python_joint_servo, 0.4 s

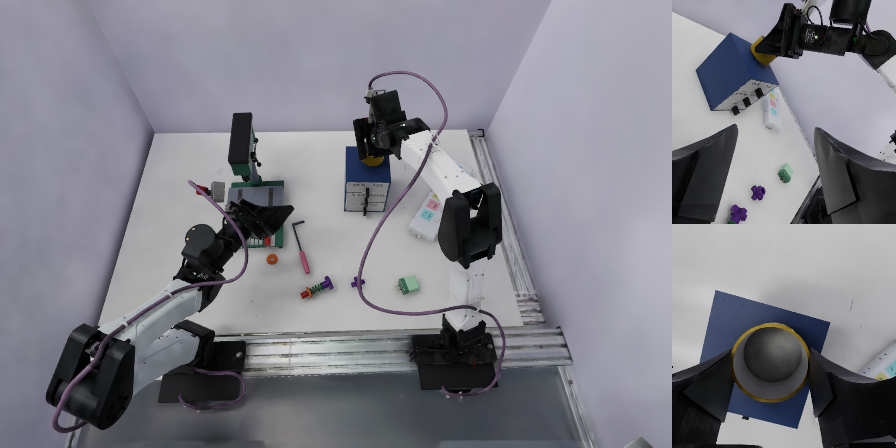R joints 20 115 105 -35 5 6, 502 -133 189, 69 16 -71, 22 -98 -1, 64. L joints -23 57 17 45 16 -51, 278 105 245, 77 -63 10, -46 -45 76, 76. Camera -184 -2 954, 51 -2 -86, -3 -100 1
right.servo_j([0.353, 2.015, 1.829, -0.616, 0.081, 0.103])
right.gripper.move(0.064)
left.servo_j([-0.406, 0.997, 0.302, 0.792, 0.280, -0.898])
left.gripper.move(0.076)

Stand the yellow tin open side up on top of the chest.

right.servo_j([0.347, 2.023, 1.822, -0.600, 0.086, 0.091])
right.gripper.move(0.022)
